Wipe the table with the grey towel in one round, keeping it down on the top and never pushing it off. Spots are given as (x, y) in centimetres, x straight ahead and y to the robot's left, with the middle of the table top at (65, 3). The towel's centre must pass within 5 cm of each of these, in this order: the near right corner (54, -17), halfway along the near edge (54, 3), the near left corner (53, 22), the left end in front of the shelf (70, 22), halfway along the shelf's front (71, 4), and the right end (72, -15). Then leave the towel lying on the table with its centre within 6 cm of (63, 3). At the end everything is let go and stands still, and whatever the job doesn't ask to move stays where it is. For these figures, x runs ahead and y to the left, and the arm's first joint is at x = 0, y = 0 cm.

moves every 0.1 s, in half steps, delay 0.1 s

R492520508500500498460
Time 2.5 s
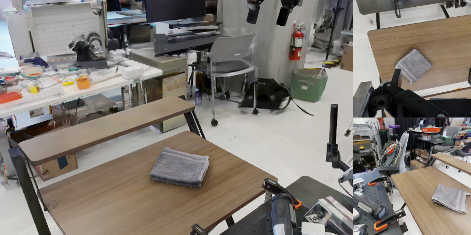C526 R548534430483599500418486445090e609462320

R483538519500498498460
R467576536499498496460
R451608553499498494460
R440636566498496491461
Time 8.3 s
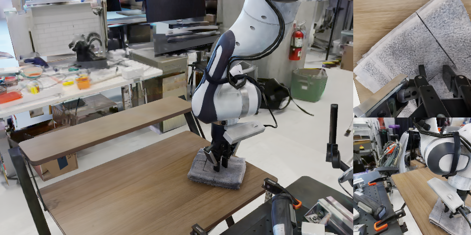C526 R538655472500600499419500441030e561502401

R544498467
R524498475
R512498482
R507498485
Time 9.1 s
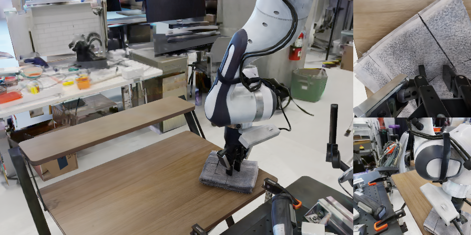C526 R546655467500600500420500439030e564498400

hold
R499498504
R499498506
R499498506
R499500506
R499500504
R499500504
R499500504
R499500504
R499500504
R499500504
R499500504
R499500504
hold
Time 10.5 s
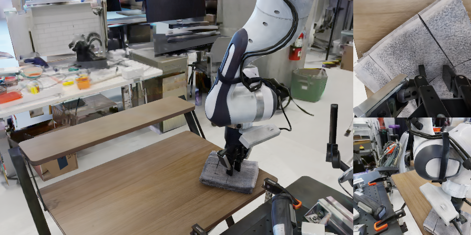C526 R546655467500600500421500439030e564498400

hold
hold
hold
hold
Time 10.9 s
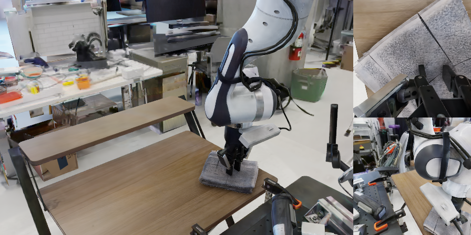C526 R546654467500600500421500439030e564498400

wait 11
R481502483
R462502469
R424502438
R395502411
R375504390
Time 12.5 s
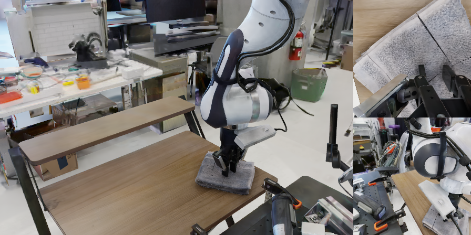C526 R540655464500600500421500439030e561498398

R370502377
R372502369
R376504366
R382508367
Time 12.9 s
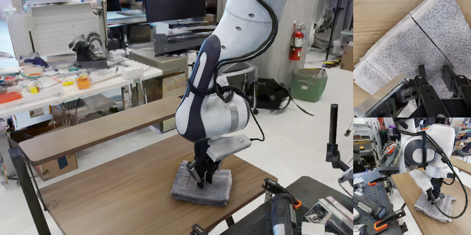C526 R519655450499600500421500438030e551497391

R384510369
R386512370
R386514370
R385516372
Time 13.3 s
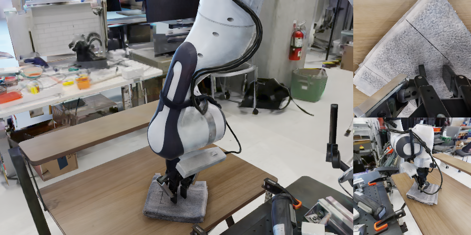C526 R499655433499600500421499438030e540497382

R385518374
R384520380
R382522385
R396522407
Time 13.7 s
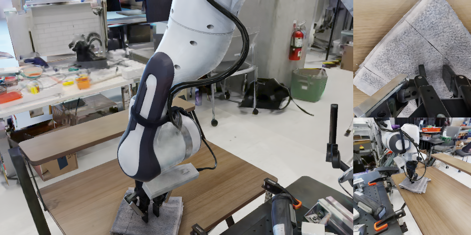C526 R480655415498600501421499438030e532497371

R408524426
R422528474497504495500
R431530515497504495500
R432532558
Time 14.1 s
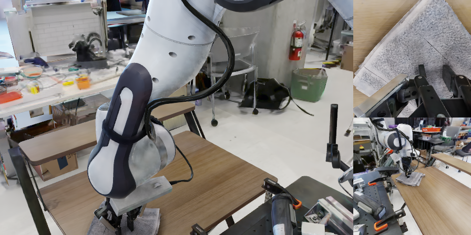C526 R465655404499600500421499438030e526501364

R425534588
R421536603
R420538611
R425538608
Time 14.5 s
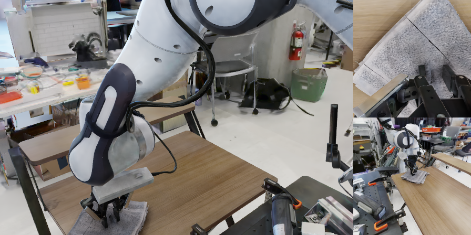C526 R455655414499600499420499440030e523507367

R429538605
R437538599
R442538594503496497500
R453530592503496497500
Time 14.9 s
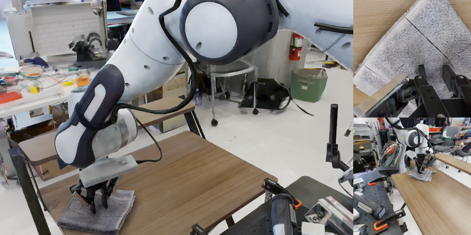C526 R445655426499600498419498441030e522518372

R461524590505496497500
R497512594504496499500
R530500595
R579498604
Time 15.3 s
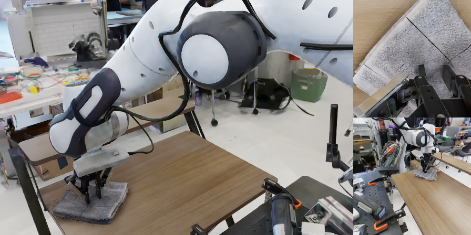C526 R440655437499600499420498441030e522526376

R616498612
R639500613
R654502608
R660504601
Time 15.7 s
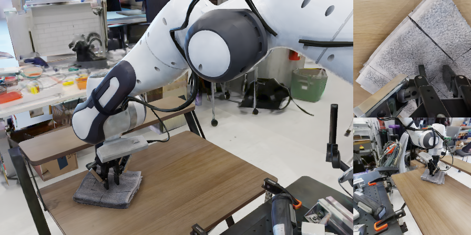C526 R453655453499600500420499440030e527526383

R659508595
R658512593
R656514592
R653518594
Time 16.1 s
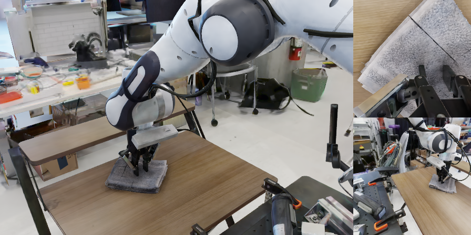C526 R474655470499600500420499440030e534523391

R653520594
R651520595
R650522597
R631514585
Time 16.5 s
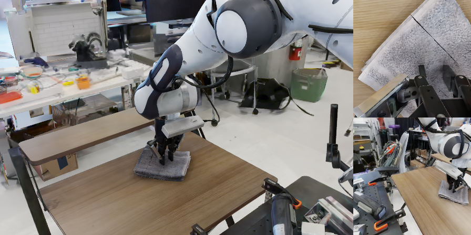C526 R494655485499600500420500440030e543523399

R610508576
R569502540
R537496510
R496494462
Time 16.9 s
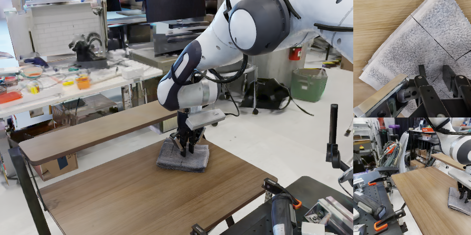C526 R510655496499600501419500441030e549523403

R472490424
R453490381
R441488350
R438490328
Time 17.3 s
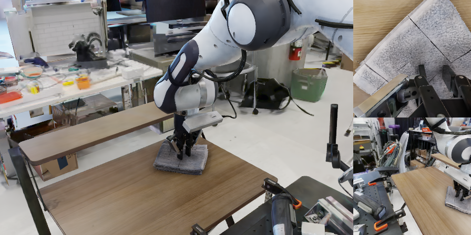C526 R505655489499600500421499439030e547520401

R440492319
R448494322
R455494328
R471496356
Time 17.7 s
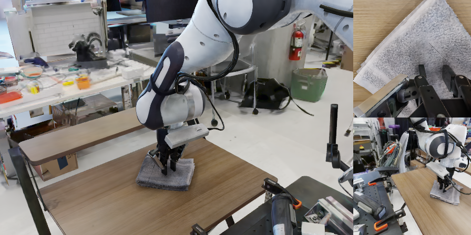C526 R492655466499600501421500438030e540512392

R483496383
R501496424
R511496453
R516496473
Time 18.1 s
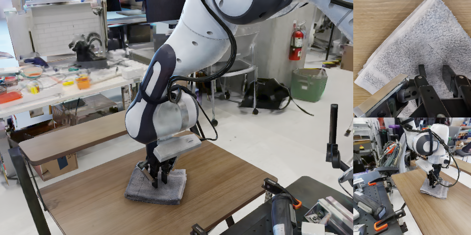C526 R487655452500600501421500438030e537507386

R517496479
R512496482
R509498488
R505498495
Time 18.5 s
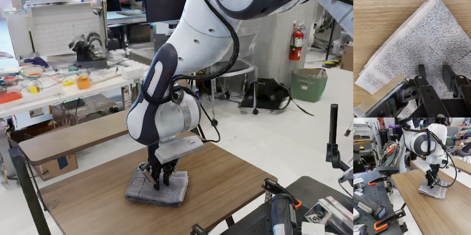C526 R488655449500600500420500439030e537505385

hold
R499498504
R499500506
R497500505
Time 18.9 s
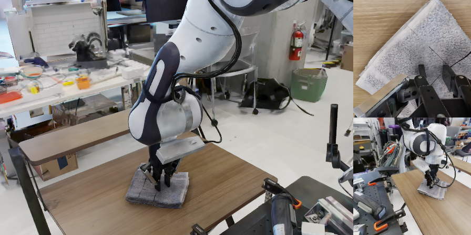C526 R489655448500600499420499440030e538504386

R497500505
R497500505
R497500505
R497500505
R497500505
R497474505500500500540
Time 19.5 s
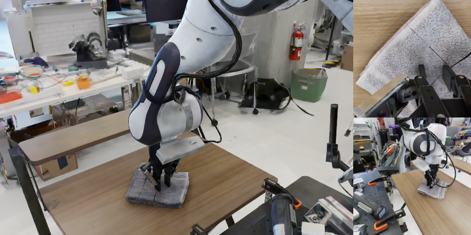C526 R489655448500600500420500439030e538504386

R497450505500500500540
R500406502500500500540
R506370493498500498540
R519350480497500497540
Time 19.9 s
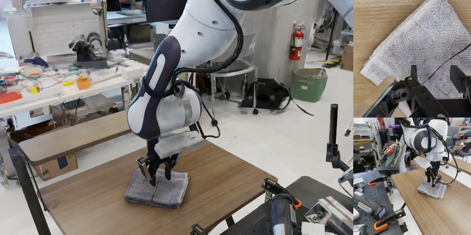C526 R487649451499600501420500439054e539501384

R528342465497500495531
R532366456497500495523
R536392449497500495514
R530436456495500495505
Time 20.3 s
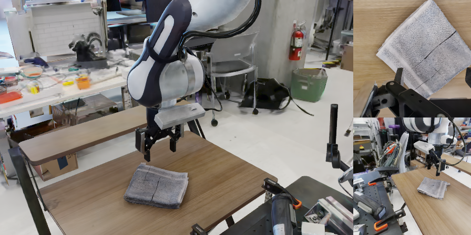C526 R488628450498600502421500439088e546488379

R524468464495500495500
R520490474
R515498481
R512500484
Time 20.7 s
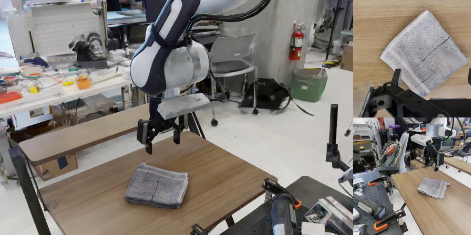C526 R491622447499600501420499439090e549483375

R507496487
R502494492
R501494496
R500494500
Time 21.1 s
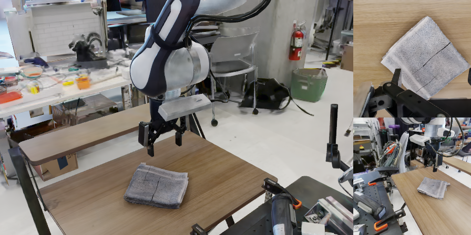C526 R492622445501600500421500439090e549482374

hold
hold
hold
hold
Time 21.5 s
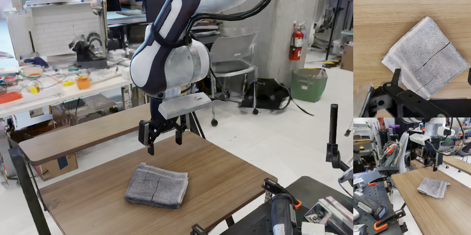C526 R492622445501600500421500439090e549482374

hold
hold
hold
hold
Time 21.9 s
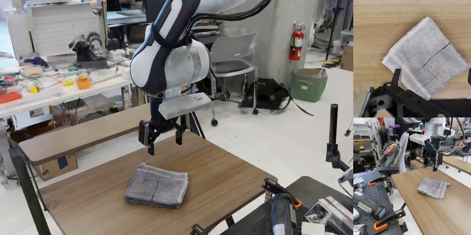C526 R492622445501600500421500439090e549482374

hold
hold
hold
hold
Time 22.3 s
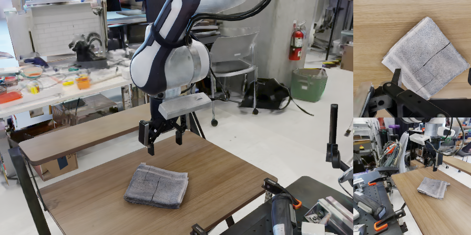C526 R492622445501600500421500439090e549482374

hold
hold
hold
hold
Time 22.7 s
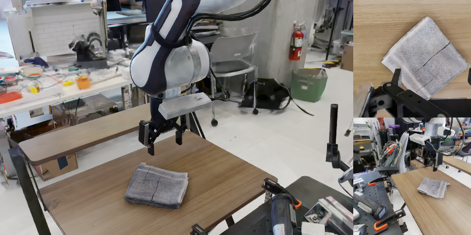C526 R492622445501600500421500439090e549482374

done
